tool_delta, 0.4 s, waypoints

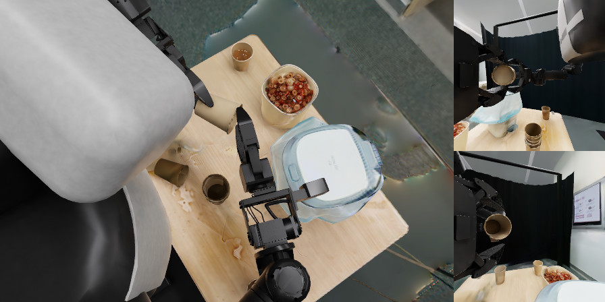R 22 687 296, -25 0 97, 0 100 0, 91. L -34 685 305, 66 0 -75, 1 100 0, 56. Camera 1041, 0 95 30, 100 0 0

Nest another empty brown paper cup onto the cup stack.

R491500506500499500467 L500500500500500500484
